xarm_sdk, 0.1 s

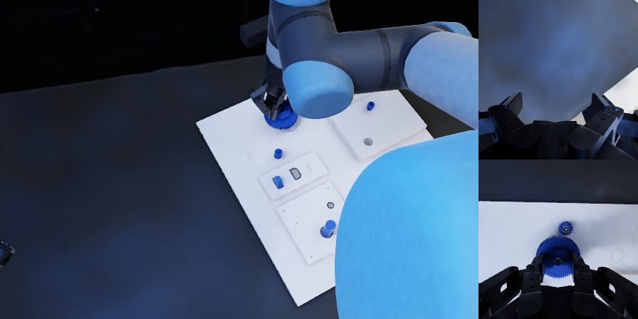R 559 -168 65, 1 0 -100, 28 -96 0, 31. L 334 241 304, -1 -1 -100, -68 -73 1, 85. Camera 148 -1 748, 43 -9 -90, -21 -98 0
right.set_servo_cartesian([558.6, -168.2, 64.7, 179.8, -0.4, 16.3])
right.set_gripper_position(308)
left.set_servo_cartesian([334.3, 241.4, 304.2, 179.3, 0.2, -43.1])
left.set_gripper_position(850)

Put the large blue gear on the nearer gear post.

right.set_servo_cartesian([557.5, -168.3, 58.8, 179.9, -0.1, 16.4])
right.set_gripper_position(1)
